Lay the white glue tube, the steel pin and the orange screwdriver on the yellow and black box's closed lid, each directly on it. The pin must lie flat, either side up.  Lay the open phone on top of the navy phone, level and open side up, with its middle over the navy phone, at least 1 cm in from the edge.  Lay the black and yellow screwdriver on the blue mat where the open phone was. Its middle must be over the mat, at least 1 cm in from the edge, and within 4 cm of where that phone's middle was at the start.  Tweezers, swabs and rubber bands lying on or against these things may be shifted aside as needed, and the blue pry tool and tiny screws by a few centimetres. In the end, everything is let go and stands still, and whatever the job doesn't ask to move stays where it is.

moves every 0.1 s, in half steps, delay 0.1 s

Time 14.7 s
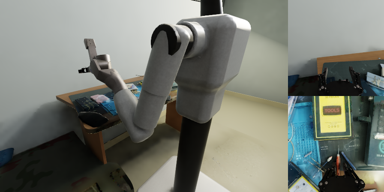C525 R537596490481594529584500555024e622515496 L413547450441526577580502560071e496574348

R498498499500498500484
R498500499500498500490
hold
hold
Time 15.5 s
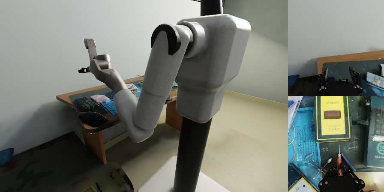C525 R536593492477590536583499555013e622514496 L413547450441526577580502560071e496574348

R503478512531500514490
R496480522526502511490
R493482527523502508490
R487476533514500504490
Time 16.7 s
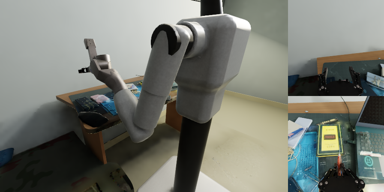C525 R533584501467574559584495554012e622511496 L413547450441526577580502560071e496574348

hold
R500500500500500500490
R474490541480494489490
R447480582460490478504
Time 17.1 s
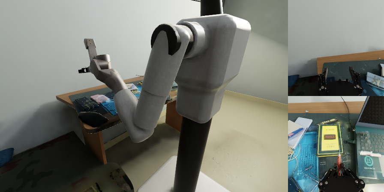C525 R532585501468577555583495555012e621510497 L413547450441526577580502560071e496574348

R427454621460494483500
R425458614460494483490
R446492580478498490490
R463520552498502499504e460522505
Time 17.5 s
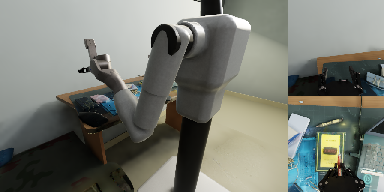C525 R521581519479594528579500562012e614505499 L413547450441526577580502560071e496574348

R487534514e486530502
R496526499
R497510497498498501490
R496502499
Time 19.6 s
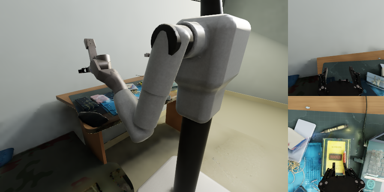C525 R514579517478594525576501565024e608506500 L413547450441526577580502560071e496574348

R448494401496480501500e459514502
R443500392496480501500e448528499
R434510375494480502500
R433516372492480502500
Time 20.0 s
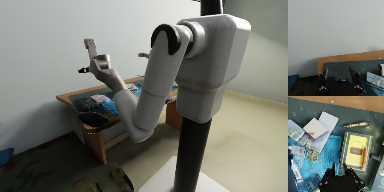C525 R504577498474594520568503574024e598509500 L413547450441526577580502560071e496574348

R436516375494478502500
R441514384494480500500
R442514386496480501500
R440518386494482502500e419510474
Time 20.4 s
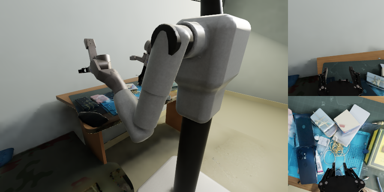C525 R491580474471595513557506582024e583514497 L413547450441526577580502560071e496574348

R453524410496486499500e433506476
R467528437499492498500
R485520469
R498512486
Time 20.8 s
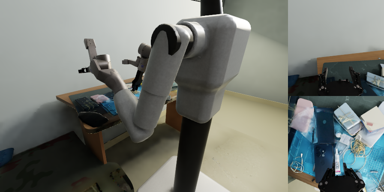C525 R482583458469595509550508586024e571516493 L413547450441526577580502560071e496574348

R501504502
R502504501
hold
hold
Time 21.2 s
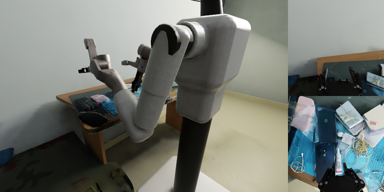C525 R482584458470595508550508586024e570516492 L413547450441526577580502560071e496574348

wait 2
R493516504
R488532508
R485542504498498499500
R485542504
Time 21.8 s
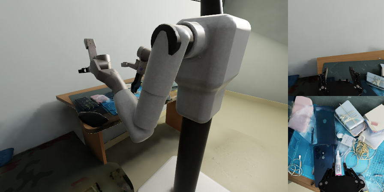C525 R480588459470595509550508586024e570518491 L413547450441526577580502560071e496574348

R491528505
R498514501500504500500
R503504503500508500500
R506502507500510500500
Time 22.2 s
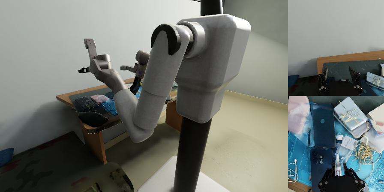C525 R479593460470595509551509585024e569520491 L413547450441526577580502560071e496574348

R506502507500510500500
R505502509500508500500
R509510504
R516516499
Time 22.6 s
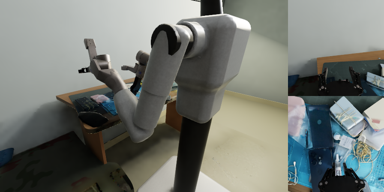C525 R480593460470595510556509583025e569521491 L413547450441526577580502560071e496574348

R515516500
R511510501
R503504503499502498486
R501502504499502498486
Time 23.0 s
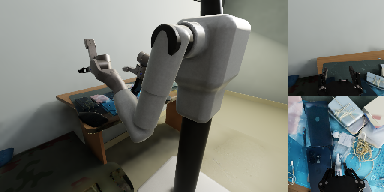C525 R481595460470595510556509582023e570522491 L413547450441526577580502560071e496574348

R501502502500500500490
R500500500500500500493
R500500500500500500493
R500500500500500500493
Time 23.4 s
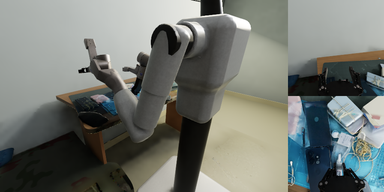C525 R481595460470595511557508582018e570522491 L413547450441526577580502560071e496574348

R501484502
R503470503
R500448508
R501436510
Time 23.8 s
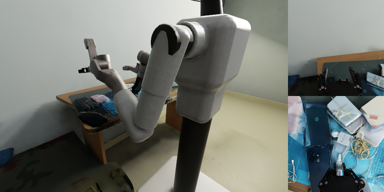C525 R482592460471595510557508582018e571520491 L413547450441526577580502560071e496574348

R496456509
R495480506
R499496502
R499496502
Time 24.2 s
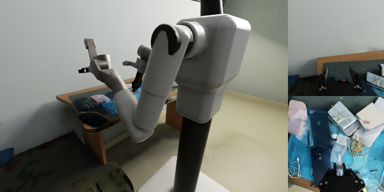C525 R482585462471595511557508582018e571517492 L413547450441526577580502560071e496574348

R499496502
R498496501
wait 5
R508494519500504500490 L520520505504504493460
R513486538500508500490 L540542509508508483460
R524478568500514500490 L571572515512514471470
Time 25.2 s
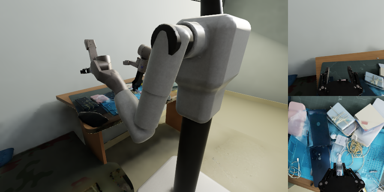C525 R483584464471595511558508581018e573517493 L415550451444527578581499559051e499574347

R530472583500518500490 L588586516515518466489
R536476596500520500490 L600590513517518464500e569508459
R538484595498518501490 L604582505517518464500e563504452
R544492606498518499490 L610562497515518464500
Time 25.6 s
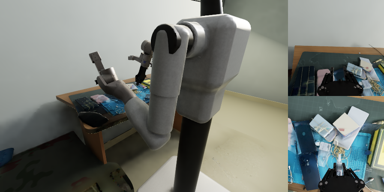C525 R489579480472595515566508574018e582517496 L433565454461528588584473546031e511576342

R546496614498520499490 L612544492515518464500
R549498617498522501490 L610524484515518464500
R549496617500520500490 L610516476515518464500e550486442
R544504606500518500490 L619508465514516469500e553476424
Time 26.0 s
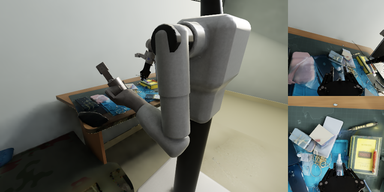C525 R498578502474595517575509565018e593518498 L456572453480525595579447530031e525575334

R535512592500516500490 L627512459511516472500
R523532558500510500490 L638510453511516472500
R515548531 L637506449512514471500
R509542508e502504499 L635512448512514471500e550430400
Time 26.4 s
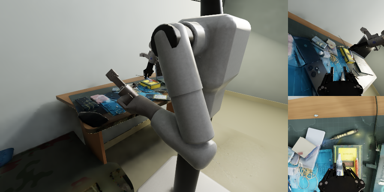C525 R503581518475595520581509559018e599518499 L481573445495518598570430516031e537568319

R507530502 L628520446510514470500e530426402
R502512501 L622534446507516473500
R502504501 L615538445509514474500
R502504499499500498514 L615552444509514474500
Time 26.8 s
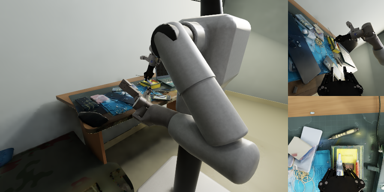C525 R504585519475595520581509558018e599518498 L505575435508508599556417502031e545555303

R502504499499500498511 L619564442507514475500
R502504499499500498508 L598564465501510468500
L578562490497506461500
L548554507496502457500
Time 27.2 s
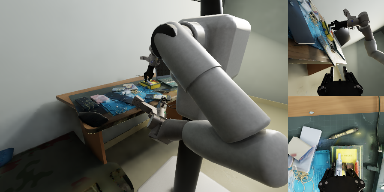C525 R504585519476595520581508558028e599518498 L526586427516501599538408495031e548547297

L529554514493502454500
L510530512496500472500e493520512
L502512506498500492500e490508501
hold
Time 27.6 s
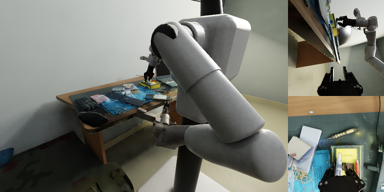C525 R504585519476595520581508558028e599518498 L531594429517500599515401497031e549550300

hold
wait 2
R501484498
R503468495
R521458473499484498500
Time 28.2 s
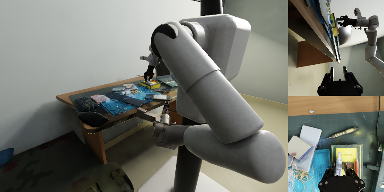C525 R504584518477595519581508558028e600518498 L531594429517500599516401498031e549550300

R540458453500470494500
R553476439499458488487
R555496430496452487487e547456503
R574522410495452483491
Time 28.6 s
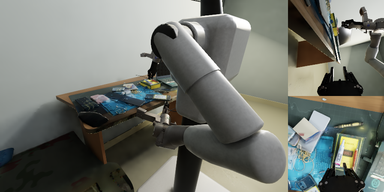C525 R512579507478597513564505576021e606516499 L531594429517500599516401498031e549550300

R592524408500450479500
R588532403499448482500
R580538404497450484500
R577544407496450485500e522496496
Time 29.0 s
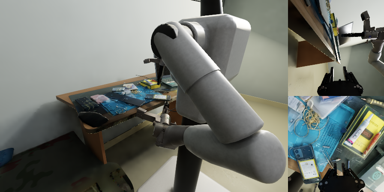C525 R528584488487599505533499594016e613508499 L531594429517500599516401498031e549550300

R573548408495450483500e512496499
R556548434499470490500
R537550449499490496500
R519534459498504499500
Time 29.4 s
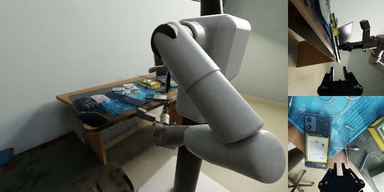C525 R539593473494600502507499600016e615509498 L531594429517500599516401498031e549550300

R504514465498510499500e481484506
R495502468498510501500e471474507
R492498473500508500500
R492498473502510499500
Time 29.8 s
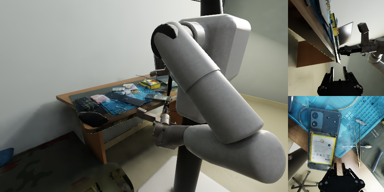C525 R540596466495600500513500599016e612508499 L531594429517500599516401498031e549550300

R491500469500510500500
R493500469500508500500
R493502469500508500500e466482504
R496502478e476482503
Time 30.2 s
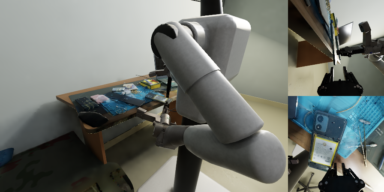C525 R539597461495600501521500598016e607507500 L531594429517500599516401498031e549550300

R498498494
hold
hold
hold
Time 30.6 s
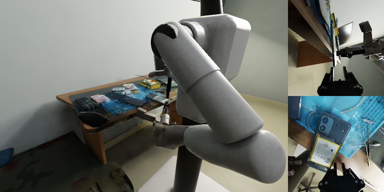C525 R538597459495600501522500598016e604505500 L531594429517500599516401498031e549550300

R501486502
R500472506
R464460506500504508500
R432456501502508514500e466446497
R406462492501510518500e452474499
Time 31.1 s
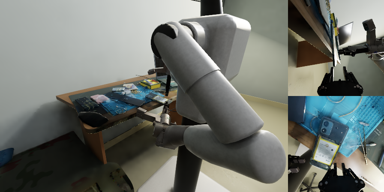C525 R535591459492600500524502597016e603503500 L531594429517500599516401498031e549550300

R398468494505510517500
R390480480499512517500
R385488469497512518500
R373492466497512520500
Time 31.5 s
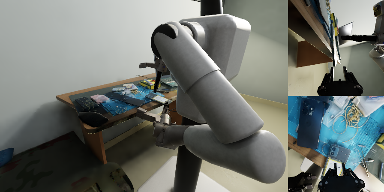C525 R514586458478598504531503595016e593507499 L531594429517500599516401498031e549550300

R364494469500510521500
R368496470498510521500
R375498470498510521500
R390506474503510516500
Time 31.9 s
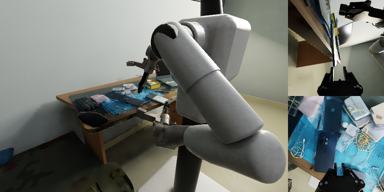C525 R488584453464593506538509592016e575512495 L531594429517500599516401498031e549550300

R403512476505512511500
R430526483515514500500
R453540489521516492500e420526440
R476532488513508494500e453522460
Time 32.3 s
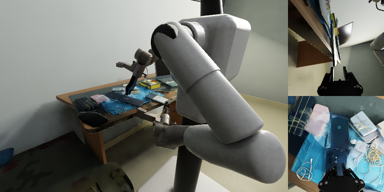C525 R471587450461591517546504589016e561515487 L531594429517500599516401498031e549550300

R493524490
R500510500
R500506500
hold
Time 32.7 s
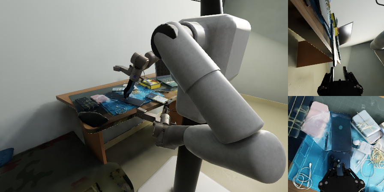C525 R469591449463591521548500588016e556518482 L531594429517500599516401498031e549550300

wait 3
R499500498497486497500
R501504498496470493500
R500506508498482494500
R500508513
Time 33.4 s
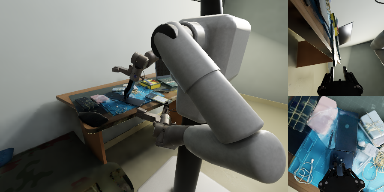C525 R469592447463592514537500593016e557517483 L531594429517500599516401498031e549550300

R499506504
R500506500
R500508500
R500508500
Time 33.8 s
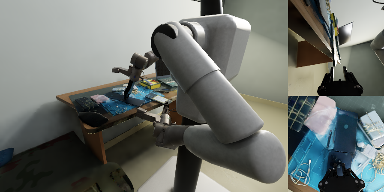C525 R468593448464592514536500593016e557517483 L531594429517500599516401498031e549550300

R502508499
R504506499
R504506499500500500492
R504506499500500500492
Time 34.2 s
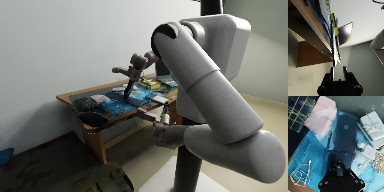C525 R468593449463592515537500593014e557517483 L531594429517500599516401498031e549550300

R506504498
R504504499
R504504499
R502504499
R502502499
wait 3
R500500500
hold
R500498500
R500496500
hold
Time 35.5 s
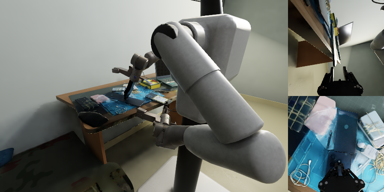C525 R468593448463592514537500593009e557517483 L531594429517500599516401498031e549550300

hold
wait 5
R498492501 L510508507501494498500
R498486501 L523518514500490494500
R511456518501488502500 L524518524500492494500
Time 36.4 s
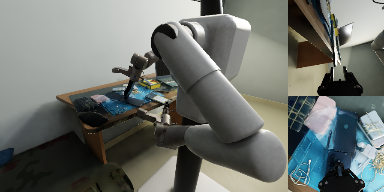C525 R469593448464592514537500593009e558516484 L532595430515500599515401498031e549550301

R525432536501478502500 L517512530e493516512
R542438571501478502500 L506504536e480522510
R554458584501478502500 L509500537
R569478601502478499500e615502550 L504498528
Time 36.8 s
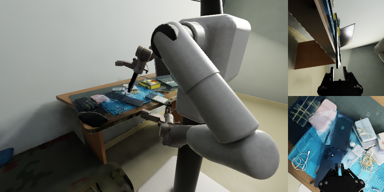C525 R475583456462592508521500598009e568511491 L535597436512500599513401498031e550553304

R575488605500476500500e623512541 L502498520
R578496604498478501500 L500500508500498500469e479508494
R581498606500480500500 L501500504499500498469e474506489
R581496606500478500500 L504500499498502501481
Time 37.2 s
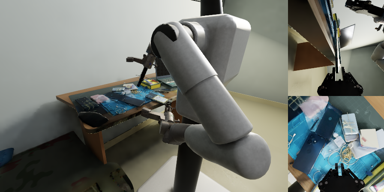C525 R489580475461592501502499600009e590511499 L535597439512499599513401498014e548555305

R583496605499478498500 L500502500498500501492
R584494609499478498500e589454499 L500502500500500500492
R586494616501478498500e582448495 L500504500500500500492e484504494
R584498615501478498500 L500504500e481504493
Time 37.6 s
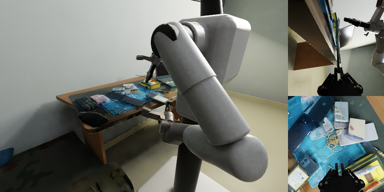C525 R504580493462592493483500599009e608507500 L535597439512499599513401498008e546556304

R577504607502480499500
R552524572502490499500 L499496498
R531540543 L499488498
R514536513 L494480495
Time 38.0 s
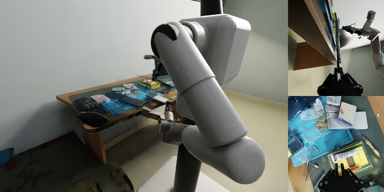C525 R516582510463592490472499596009e616502498 L535596439512500599513401499008e545556303

R510526505e502518499 L488474495
R505512503e502514499 L482468497
R504506501 L482468497
L489476497
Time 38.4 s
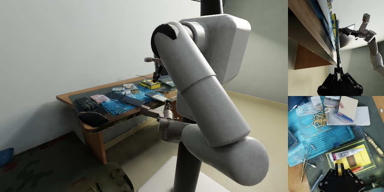C525 R517586511463592490472499596009e617504498 L533594438512501599513401500008e545554302

L496486499
L499490502
L499490502
L499490502
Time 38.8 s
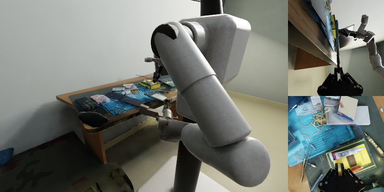C525 R517586511463592490472500596009e617504498 L532592437512501599513401500008e544554301

L499490502
L499490502
L499492502
L500496500
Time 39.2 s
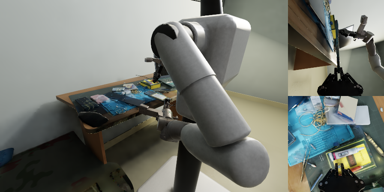C525 R517587511463592490472500596009e617504498 L532592438512500599513401499008e544554301

hold
hold
hold
hold
R500500500500500500507 L488500493499498498492
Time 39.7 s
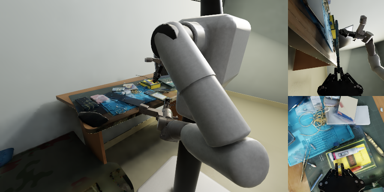C525 R517587512463592490472500596009e617504498 L532591438512500599513401498008e544554301

R500500500500500500507 L475500486
R500500500500500500505 L458500477501496498492
R500500500 L445500470501494496492
R500492500 L440504467499494496492
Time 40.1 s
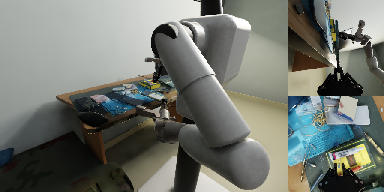C525 R517587512463592490472500596014e617504498 L526591435510499600510401498008e542553299

R500486500 L442502467499494498492
R492466509504494499500 L442502467501494498492
R487454514505490496500 L442502467501494496492
R472458533514476492509 L442506467499494496492
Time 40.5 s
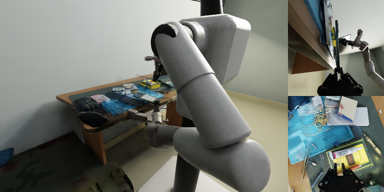C525 R517583512464593489470499595014e615502498 L515590428505497600507400497008e540551296

R464472548521466488509 L444508466499494496492
R452488558523462487506 L462516476
R448502565523460487500 L479524485
R446516572523462485500e393504496 L492522494
